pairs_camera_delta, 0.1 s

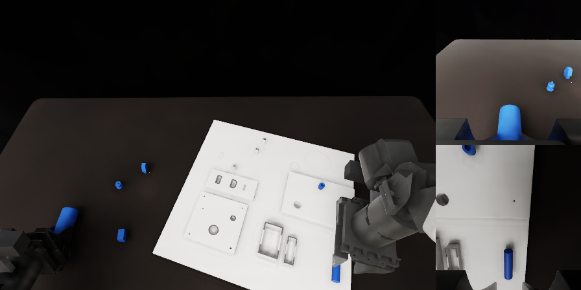R 229 215 458, 3 54 84, 95 24 -18, 34. L -327 183 537, -1 -59 81, 100 -1 0, 29. Camera 559, -1 -59 -80

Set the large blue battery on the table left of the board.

R: position x=+1 y=+5 z=+19 rotation rx=+0.5 ry=+0.2 rz=+0.1 grip=-1 | L: position x=+0 y=+0 z=+0 grip=-29
